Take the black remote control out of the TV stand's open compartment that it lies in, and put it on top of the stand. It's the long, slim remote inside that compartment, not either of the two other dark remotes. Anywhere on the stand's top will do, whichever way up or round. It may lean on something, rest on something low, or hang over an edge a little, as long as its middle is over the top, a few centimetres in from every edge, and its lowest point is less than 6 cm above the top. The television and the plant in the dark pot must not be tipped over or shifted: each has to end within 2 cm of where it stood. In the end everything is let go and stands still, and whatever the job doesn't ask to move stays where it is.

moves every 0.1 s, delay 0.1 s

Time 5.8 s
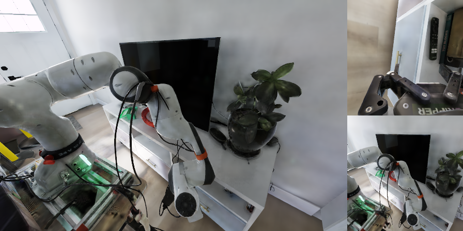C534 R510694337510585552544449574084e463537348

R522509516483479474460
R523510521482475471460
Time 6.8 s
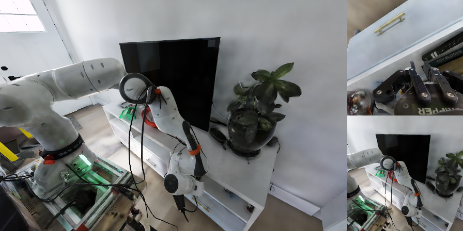C534 R524702352542579545452478585026e460546360

R513505535499466466500
R508504541502466467500
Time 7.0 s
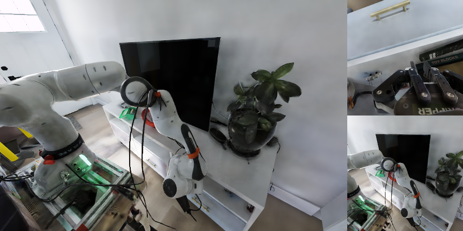C534 R525702357545572553435487575026e460550360

R501503545506471471500
R495502547509476476500
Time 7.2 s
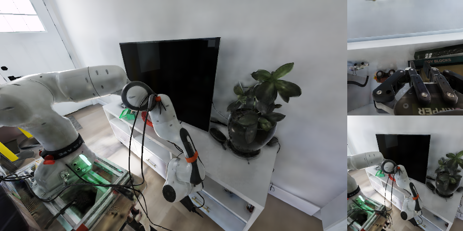C534 R525703364546563562422495563026e459554360

R491502544510483483500
R488502541510489488500
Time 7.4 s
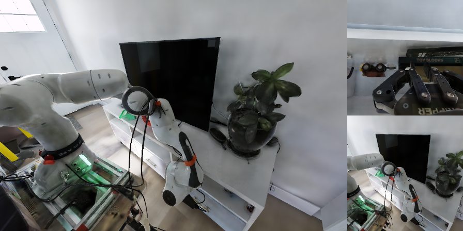C534 R523704371544556570416499554026e458558359

R487503537508494493500e488521516
R487504535506497496500e487516521
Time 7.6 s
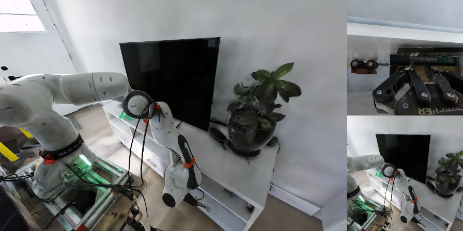C534 R520705376543551574414499551026e457561360

R488505531503499498500
R488507528500500499500
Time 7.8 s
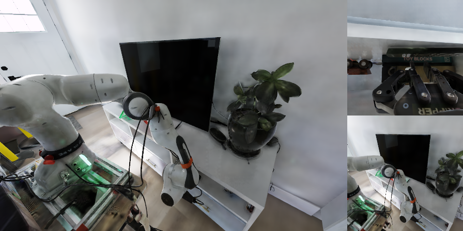C534 R518706381543549576414498550026e456563362

R492506523498502500500
R494507518496504501500
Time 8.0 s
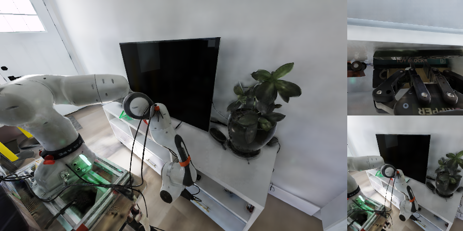C534 R516707385542549576413497550026e454563365

R497507511494504501500e489499526
R498506508493504501500e489498525
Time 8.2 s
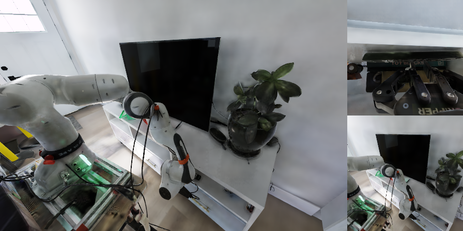C534 R515709387543551574414497552026e453564367

R499503504495503500500
R500500501496502500500
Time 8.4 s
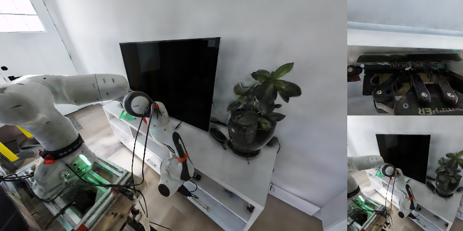C534 R514710389544553572415498553026e453564369

R501498498
R503497495
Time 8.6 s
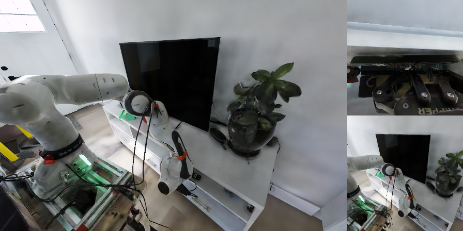C534 R514711390544554572415499553026e452564370

R503496495
R503496496
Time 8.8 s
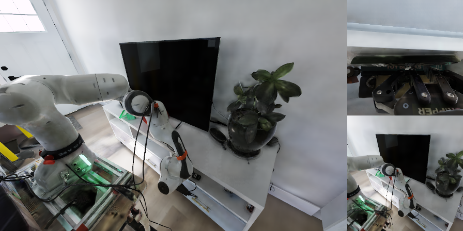C534 R514711389544554571415499553026e452564370

R502496498
R500496500
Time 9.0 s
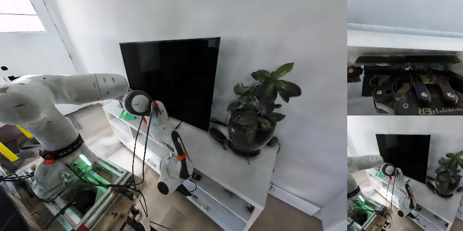C534 R515711388545555570416500554026e452564371

R500497502
R500497502
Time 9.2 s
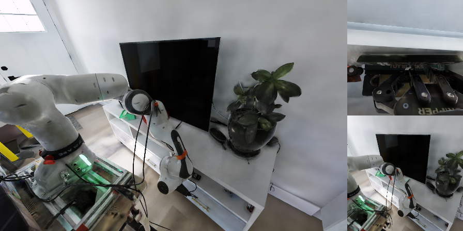C534 R514711388545555570416500554026e451564372

R500497501
R501497499
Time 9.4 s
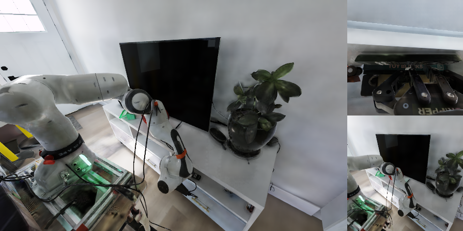C534 R514711389545555570416500554026e451563372

R501497499
R501497500
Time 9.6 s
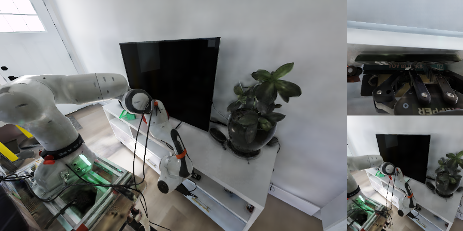C534 R514710388545556570416500554026e451563373

R501498500
hold
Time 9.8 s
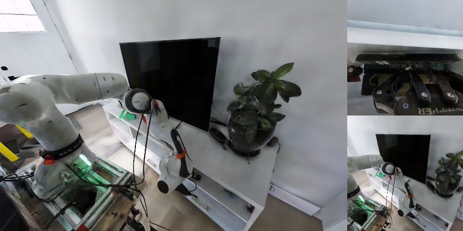C534 R514710388545555570416500554026e451563373

hold
hold
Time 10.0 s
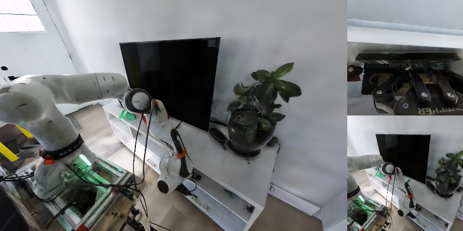C534 R514710389545555570416500554026e451563373

hold
R499500498500497500500
R496501496500494500500
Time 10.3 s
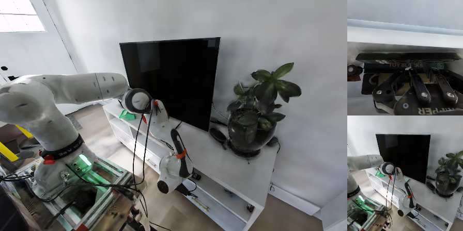C534 R515710388545555570416500554026e451563372

R493501494499490500500
R490503492499486501500
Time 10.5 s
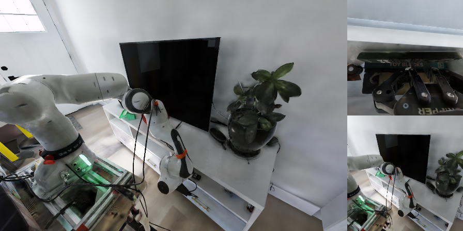C534 R514709388543555572414500552026e451563372

R488504491498484501500
R487506491498484502500
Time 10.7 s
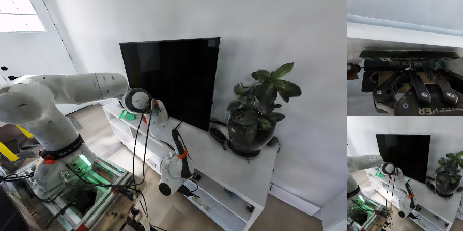C534 R513708386539555574411501546026e452563371

R486508492498485502500
R486509494499486502500e494516498
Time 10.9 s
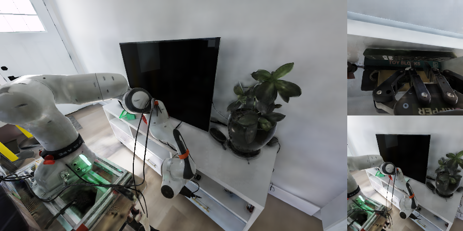C534 R512708385534556575409501541026e452563371

R488510496499487502500e494516498
R489511497499488502500
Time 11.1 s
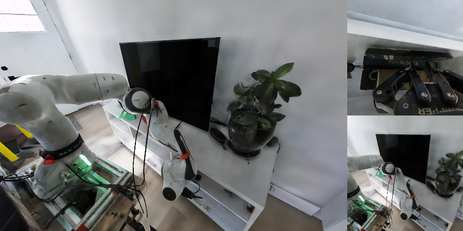C534 R511707383531556577407501537026e452563370

R490512500498490502500
R492512503498492502500
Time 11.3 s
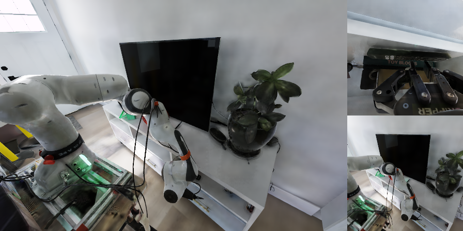C534 R511707382528556578406501534026e452564370

R492512504498494502500
R492512504499494502500
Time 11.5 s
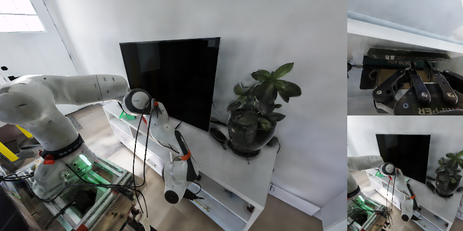C534 R511707382528556578406501533026e452564370

R492512504499494502500
R492512504499495502500
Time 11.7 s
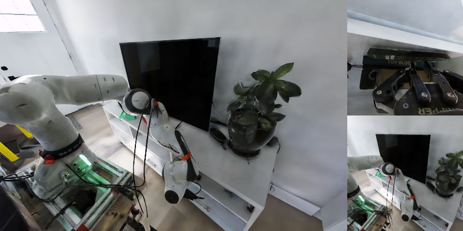C534 R511707382527556578405501532026e452565370

R493512503498496502500
R493512502498497502500
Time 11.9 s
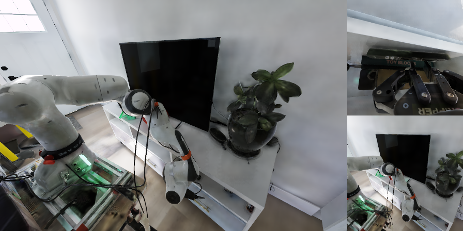C534 R511707383525556579405500531026e451565370

R492511501498497501500
R492511499498498501500
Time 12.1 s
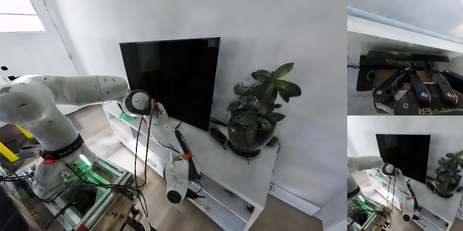C534 R511708384524556580404500529026e451566370

R493510496
R494509494
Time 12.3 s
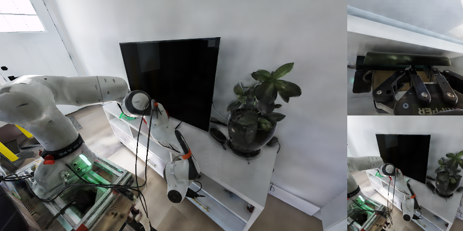C534 R510709385523556580404499528026e451567370

R496507493
R497506493
